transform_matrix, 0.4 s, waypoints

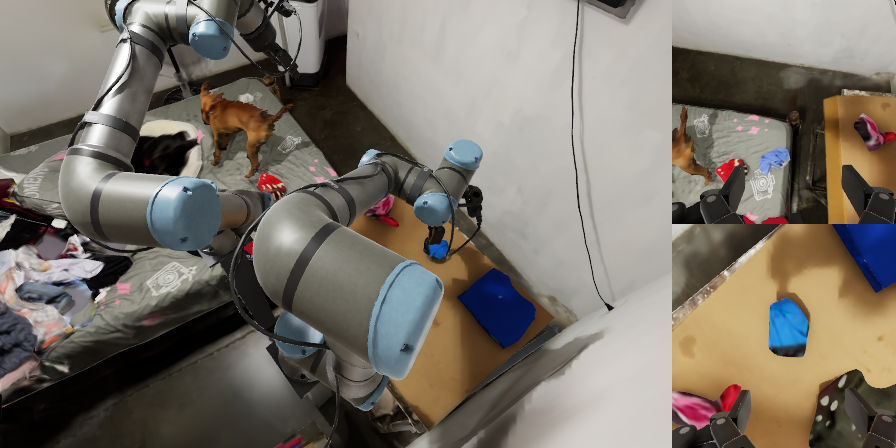R 461 -227 141, 2 0 -100, -69 -73 -2, 87. L 376 294 423, 49 0 -87, -1 -100 0, 87. Camera -80 -450 939, 36 43 -83, 77 -64 1
right matrix: 0.727 -0.686 0.018 0.461 -0.687 -0.727 0.005 -0.227 0.010 -0.016 -1.000 0.141; gripper: 0.087
left matrix: 0.870 -0.012 0.493 0.376 -0.011 -1.000 -0.004 0.294 0.493 -0.002 -0.870 0.423; gripper: 0.087

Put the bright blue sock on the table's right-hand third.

right matrix: 0.703 -0.712 0.000 0.465 -0.712 -0.703 -0.003 -0.224 0.003 0.002 -1.000 0.130
